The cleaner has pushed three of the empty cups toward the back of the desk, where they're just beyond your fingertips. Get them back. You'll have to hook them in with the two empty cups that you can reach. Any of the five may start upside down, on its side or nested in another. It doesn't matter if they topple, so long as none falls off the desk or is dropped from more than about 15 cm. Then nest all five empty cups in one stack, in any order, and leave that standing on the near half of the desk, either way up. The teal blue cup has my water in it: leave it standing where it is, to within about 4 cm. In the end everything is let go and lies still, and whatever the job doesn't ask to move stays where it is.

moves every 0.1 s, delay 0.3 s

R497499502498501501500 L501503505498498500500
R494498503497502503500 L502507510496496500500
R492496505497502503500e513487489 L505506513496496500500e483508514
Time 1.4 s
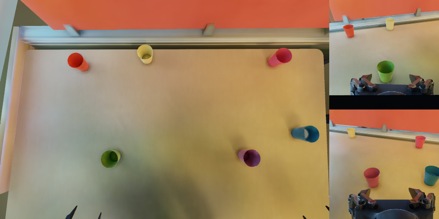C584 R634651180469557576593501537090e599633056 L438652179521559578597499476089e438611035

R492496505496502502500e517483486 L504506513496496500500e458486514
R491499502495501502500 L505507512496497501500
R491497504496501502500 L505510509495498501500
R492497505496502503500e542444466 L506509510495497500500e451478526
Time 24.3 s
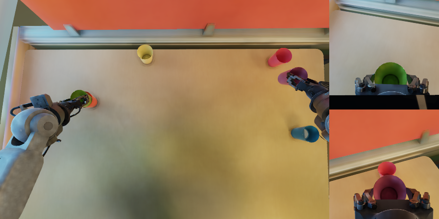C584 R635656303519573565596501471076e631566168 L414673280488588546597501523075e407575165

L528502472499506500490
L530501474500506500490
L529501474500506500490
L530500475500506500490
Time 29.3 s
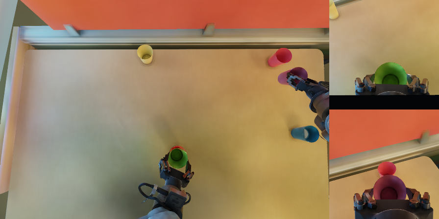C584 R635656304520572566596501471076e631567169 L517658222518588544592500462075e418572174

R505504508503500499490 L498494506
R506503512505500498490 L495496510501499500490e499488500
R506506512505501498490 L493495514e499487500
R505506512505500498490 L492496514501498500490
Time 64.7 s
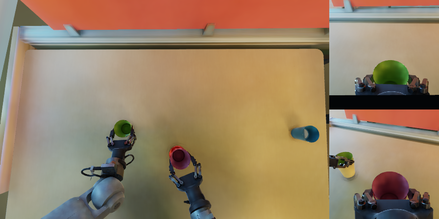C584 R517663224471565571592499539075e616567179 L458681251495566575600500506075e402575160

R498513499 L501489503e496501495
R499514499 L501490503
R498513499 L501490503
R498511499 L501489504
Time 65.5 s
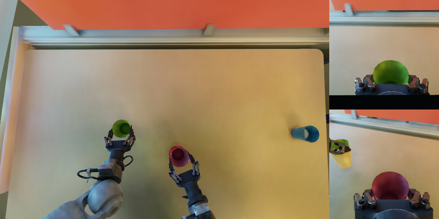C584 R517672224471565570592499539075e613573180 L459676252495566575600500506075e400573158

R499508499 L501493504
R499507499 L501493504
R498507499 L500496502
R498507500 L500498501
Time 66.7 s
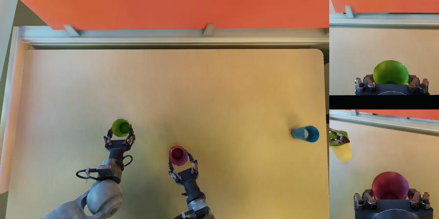C584 R517678224471565570592499539075e612577180 L459674252495565576600500506075e400573157

R498503500500499500514
R499502500500500500513
R499502499500500500505
R499502499
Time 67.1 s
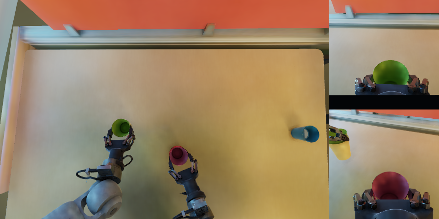C584 R517679224471565570592499539084e612578180 L459674252495565576600500506075e400573157

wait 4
R500499499 L505496498500501500490
R501497498 L509492496500502500490
R501496497 L510491495500503500490
R501495497 L510491494
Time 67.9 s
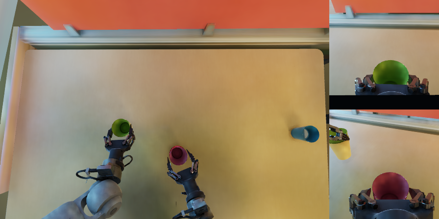C584 R517680224471565570592499539088e612578180 L459673252496565576600500506075e400572157

R502495498 L510491494500502501490
R502496499 L509493495
R502494498 L509493495500502500490
R503493496 L511493494499503500490
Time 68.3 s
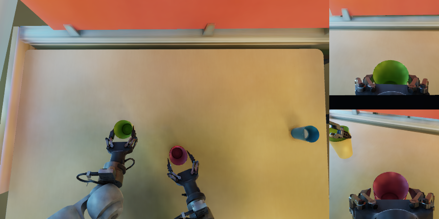C584 R517678222471565570592499539088e612578180 L463669250498565576600500503075e399571157

R503492495 L511492494
R503492496 L511492495500502500490e498502498
R503491496 L512493494e498503498
R503491495 L511494493500502500490
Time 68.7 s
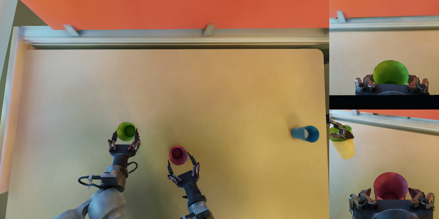C584 R517677221471565570592499539088e613577179 L467666249500565576600500500075e399570157

R503491495 L512494492500503500490
R503492496 L511493494
R505493497 L510493494499502500490
R507493497 L512493494499503500490
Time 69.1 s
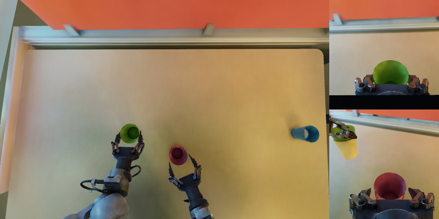C584 R518674219471565570592499539088e615575179 L472663246503565576600500496075e399570157

R508493497 L513493494500503500490
R508493497 L513494493500503500490
R508493497 L514493493
R508493497 L513493494500503500490
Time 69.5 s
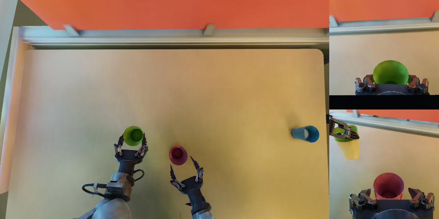C584 R520671217470565570592499539088e617573178 L476660244505565576600500494075e399569157

R508493497500501500500 L514493493500503500490e500503499
R507493497 L512494494500503500490e500504499
R509494498 L512496493
R512495499500501500500 L511496493499502500490
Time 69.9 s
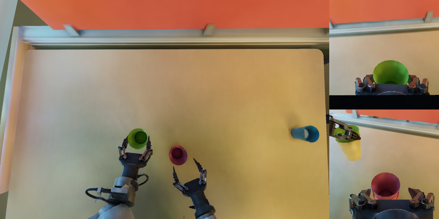C584 R523669216471565570592499539088e620571176 L481657242508565576599500490075e400568158

R513496499 L514495492499503500490
R512496499500502500500 L514494493500503500490
R512496500 L514495493500503500490
R512495500e514499489 L513495493500503500490
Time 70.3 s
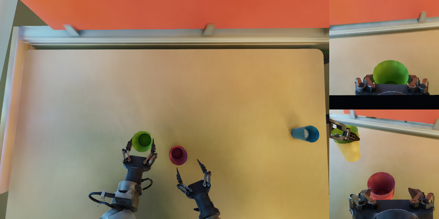C584 R527667215472565571593499538088e623570174 L485655240510565575599500487075e400569158

R513495499e515499488 L513494493500503500490
R513496499500502501500 L513495494
R513497499 L513496494500503500490e502505502
R513497500 L514496493500503500490e502506501
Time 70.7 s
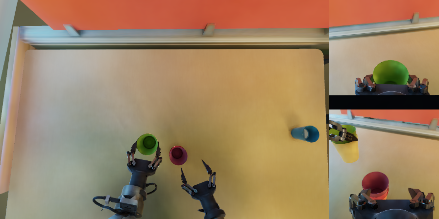C584 R531666215473565571593499537088e627569171 L491652237513565575599499483075e401569159

R514497500500502500500 L513498492499503500490
R514496500 L514497492499503500490
R513496500 L514497492499503500490
R514496500500501500500 L514496492500503500490
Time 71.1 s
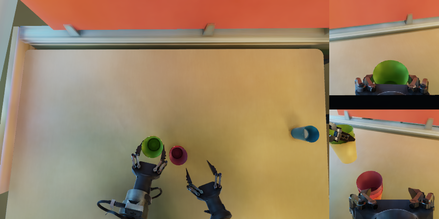C584 R536666215474565572594499535088e632568168 L496650235516565575598500479075e402569160

R515496500 L513496493500503500490
R513496500500502500500 L513497493
R513497500 L513497493500503501490
R513497500 L514498492500504500490
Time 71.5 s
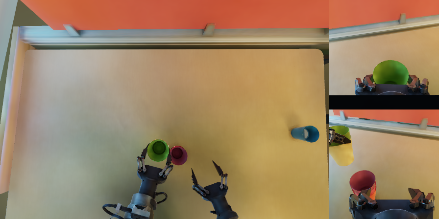C584 R541665215475565572594499534088e636566164 L501649232519565574597499475075e404569162

R514496500500501501500 L514498493500503500490e504507503
R514496500 L515499492500503500490e505508504
R514496500500502500500 L515499491499503500490
R514496500 L514499492499503500490
